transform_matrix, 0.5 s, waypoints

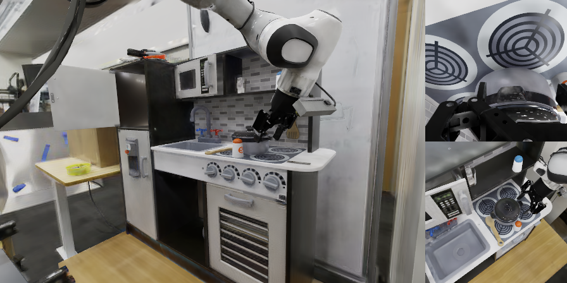R 735 -243 52, 20 49 -85, -92 40 1, 80. Camera 109 -468 146, 82 56 -15, 56 -83 -3
matrix: -0.342 -0.917 0.204 0.735 -0.778 0.398 0.486 -0.243 -0.527 0.007 -0.850 0.052; gripper: 0.080

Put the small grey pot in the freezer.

matrix: -0.342 -0.917 0.206 0.735 -0.773 0.399 0.494 -0.244 -0.535 0.010 -0.845 0.051; gripper: 0.037
